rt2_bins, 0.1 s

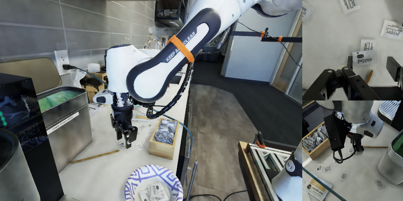R 603 74 27, 0 -2 -100, -88 47 -1, 59. Camera 377 469 400, 28 -87 -40, -94 -33 6

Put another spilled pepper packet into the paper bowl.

0 129 128 126 128 128 130 87
